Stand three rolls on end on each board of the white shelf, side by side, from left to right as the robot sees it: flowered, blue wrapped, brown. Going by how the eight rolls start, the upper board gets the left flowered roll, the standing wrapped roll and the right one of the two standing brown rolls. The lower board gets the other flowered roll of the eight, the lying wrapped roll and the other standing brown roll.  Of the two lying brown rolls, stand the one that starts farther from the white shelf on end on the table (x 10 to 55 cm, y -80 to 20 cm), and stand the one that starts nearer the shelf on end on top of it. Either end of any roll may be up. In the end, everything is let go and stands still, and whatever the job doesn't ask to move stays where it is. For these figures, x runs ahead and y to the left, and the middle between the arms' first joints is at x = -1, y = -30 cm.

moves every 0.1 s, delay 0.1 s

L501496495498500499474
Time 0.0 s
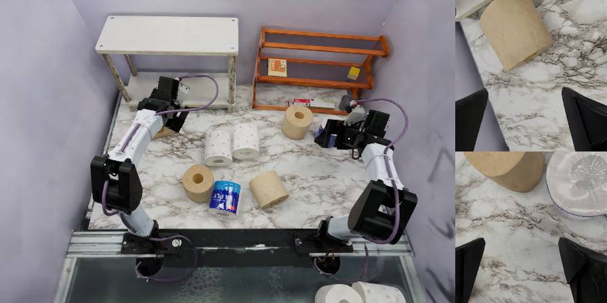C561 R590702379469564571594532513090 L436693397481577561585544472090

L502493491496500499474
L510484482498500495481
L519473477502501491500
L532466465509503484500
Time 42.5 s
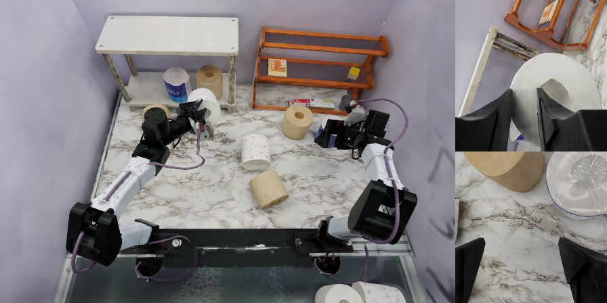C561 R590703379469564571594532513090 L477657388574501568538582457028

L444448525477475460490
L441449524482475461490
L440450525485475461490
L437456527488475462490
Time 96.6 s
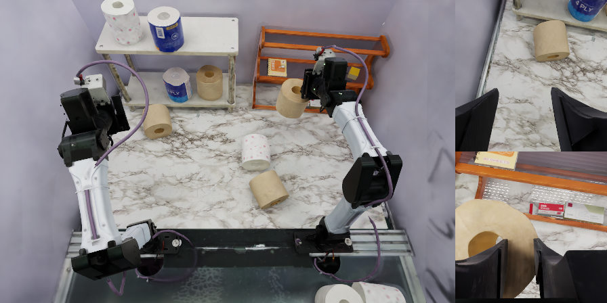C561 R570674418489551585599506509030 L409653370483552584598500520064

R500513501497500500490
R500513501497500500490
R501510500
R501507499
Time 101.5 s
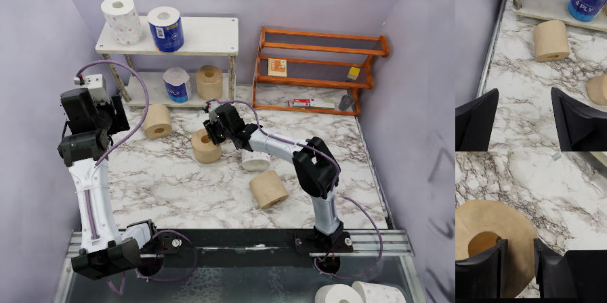C561 R480711393442558557572505569030 L409653370483552584598500520064

R503513495499499496490
R503513495498499496490
R503512496498499496490
R503511496497500496490
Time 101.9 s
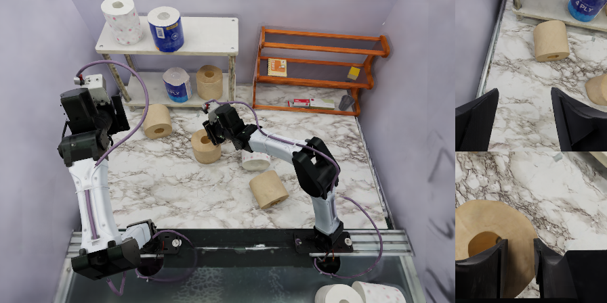C561 R479711393442558557572503570030 L409653370483552584598500520064

R504511496497500497490
R504511496497500497490
R504510496497500497490
R504510496497500497490
R504510496497500497490
R504510497497500497490
R504509497497500497490
R504509497497500497490
R503509497497500497490
R503508497498500498490
R503508497498500498490
R503508497498500498490
R504509496497500497490
R504509497497500497490
R506509499497500497526
R507508501497500497526
R507508501498500498524
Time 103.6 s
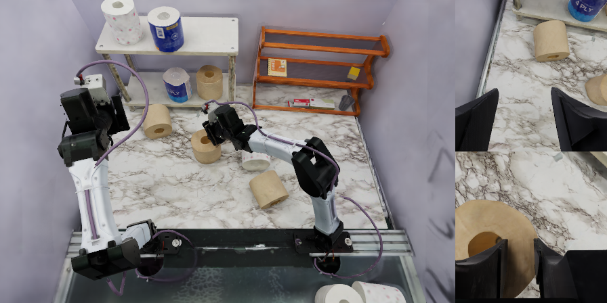C561 R480711393443558558572502569041 L409653370483552584598500520064

R504509497497499498500
R503509496497498498500
R503509496497498498500
R503510496496498498500
R503509496496498498500
R503510495496498498500
R503509496497498498500
R503509496497498498500
R503509496497498498500
R503509496497498498500
R503509495496498498500
R503510495496498498500
R505507493495498496500 L503496500499500499500
R507504492494498495500 L505492499497501499500
R509497490493498494500 L517492510498505498500
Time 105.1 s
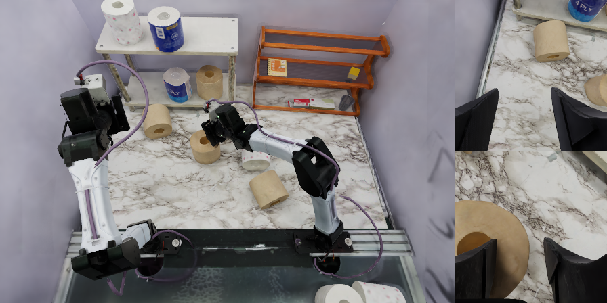C561 R481711394444558559573502568054 L409654370483552583598500520064

R510490489492498494500 L527490518500508498500
R515473489492499494500 L548505526501514498500
R519457490492500495500 L560517530501517498500
R540444496492504497510 L570527531504519498500
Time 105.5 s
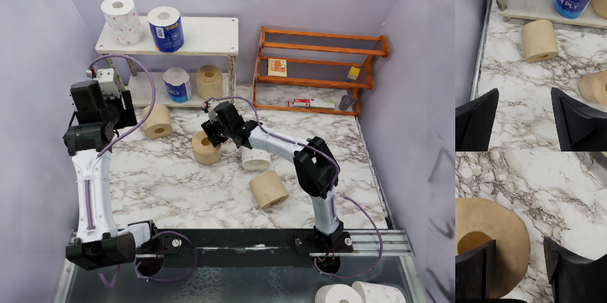C561 R483711391447566554573502569054 L418654375493554584600500509064

R559431504493508500510 L574537531504519498500
R577424510497513504508 L578539527506519498500
R586414515501517508500 L581534524510518498500
R586411513505518510500 L584528518514518497500
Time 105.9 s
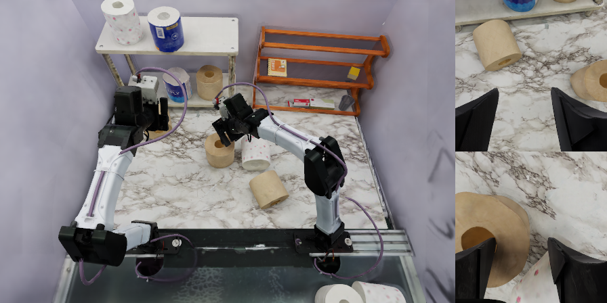C561 R501708388459580544578505563064 L442669382513555582599500484064

R584420506506518511500 L586524513517517495500
R583433497505519510500 L583523506518516493500
R583441493505519509500 L580524500518515492500
R583441490508521509500 L560531496513511493500
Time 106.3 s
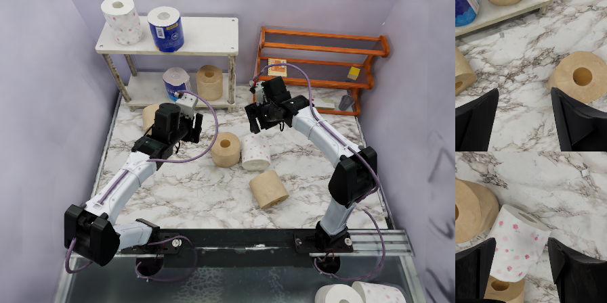C561 R529693389467581549588508546064 L469683381533548581592502461064

R583439489511522509500 L542536495509508494500
R584439484515523508500 L519533496503503496500
R584439482517524506500 L507530495499501498500
R583441478520526503500 L503514498
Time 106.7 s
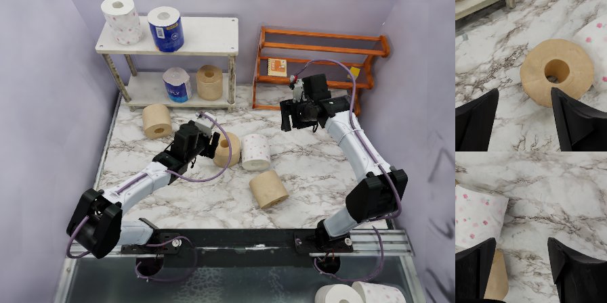C561 R557685383479580555597509524064 L481698377542545579587502452064

R583442476521526501500 L503504500
R579445473523526498500 L503499500
R577446472524527495500 L503498500
R563450474523523493500 L502500499
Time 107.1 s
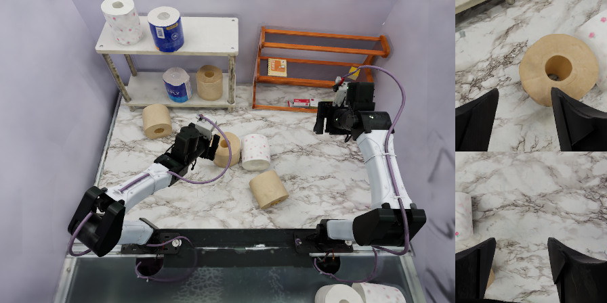C561 R586675371498574567600507494064 L481700377543544579587502452064

R553452477521520492500 L502501499
R537457484519514493500 L502501499
R527462490517511494500 L502501499
R517467496516507495500 L502501499
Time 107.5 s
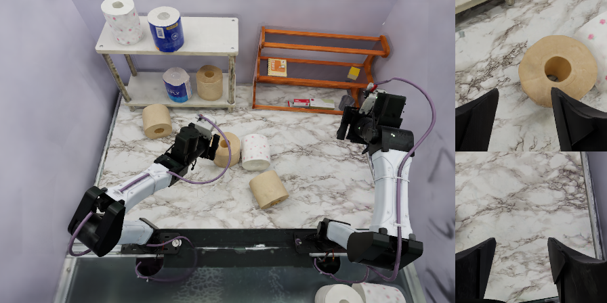C561 R598670363512569571598504479064 L481700377543544579588501452064

R511469500515504496500
R508469503514503496500
R508468504515503496500
R507467505515502496500
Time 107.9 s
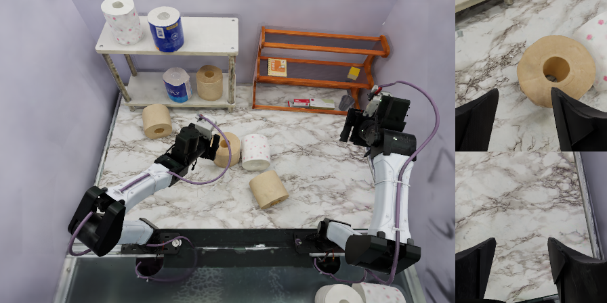C561 R599670362514569571597504477064 L482700377543544579588500452064

R507467505515502496500
R506469506514502496500
R504473508512501497500
R504480509509501497500
